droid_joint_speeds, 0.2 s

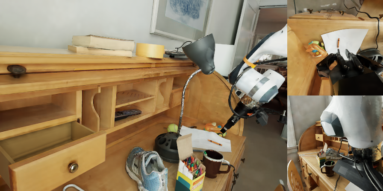R joints -30 32 -19 -113 64 149 -97, 461 -474 95, 44 -3 -90, 6 100 -1, 25. Camera 359 468 451, 52 -82 -25, -83 -55 10

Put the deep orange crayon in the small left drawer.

[0.00, -0.01, 0.01, -0.01, 0.00, 0.01, -0.01, 0.70]
